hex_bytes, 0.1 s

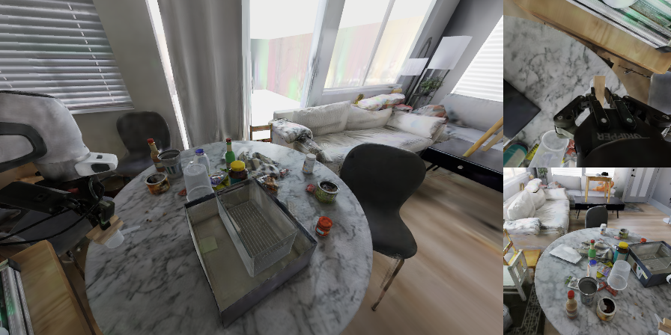R -432 404 283, -4 99 -13, -98 -1 21, 24. Camera 504, 1 58 82, 100 -1 0

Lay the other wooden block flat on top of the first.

7FA80481B8097FB7FEFFF
